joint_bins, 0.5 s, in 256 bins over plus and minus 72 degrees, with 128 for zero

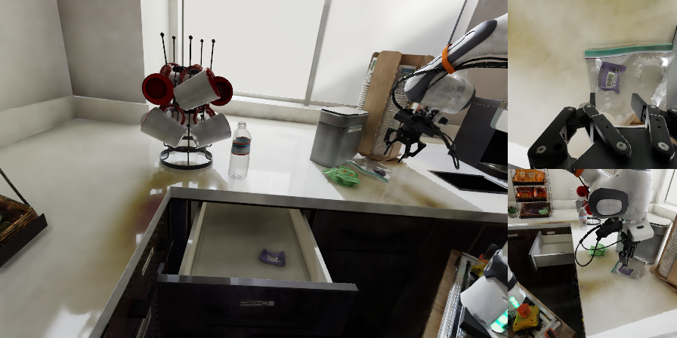R joints -19 -1 -27 -137 16 146 31, 385 -371 87, 22 -1 -97, 97 0 22, 56. Camera 172 682 369, 60 -69 -41, -71 -69 12

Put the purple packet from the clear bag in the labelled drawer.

126 128 130 128 128 128 128 159
